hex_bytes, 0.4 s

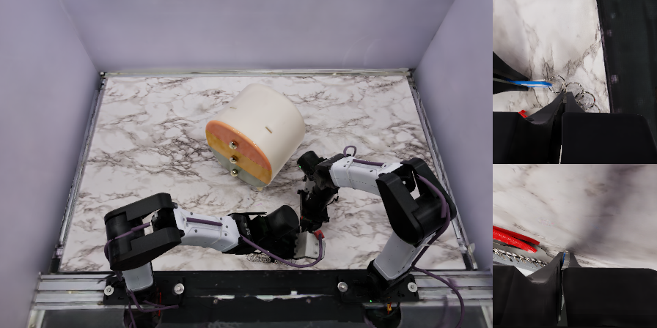R 154 951 317, -30 92 -25, 95 27 -15, 3. L 132 936 258, 73 68 -4, -14 10 -98, 3. Camera 965, 0 87 49, 100 0 0

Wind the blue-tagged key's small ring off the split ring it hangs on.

7FB7FF803800800800FFF8028007F27FE8B2800FFF
